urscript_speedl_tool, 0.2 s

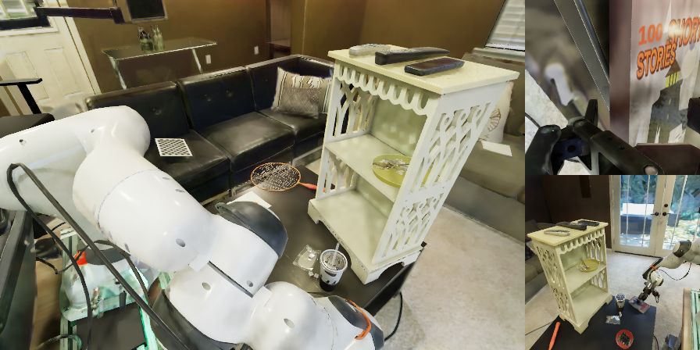R 180 906 357, -5 72 69, -18 -68 71, 81. Camera 912, -1 59 81, 100 2 0

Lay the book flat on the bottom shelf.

speedl(in_tool([-0.003, -0.014, -0.038, 0.00, 0.02, -0.01]), a=5)
rq_move(108)
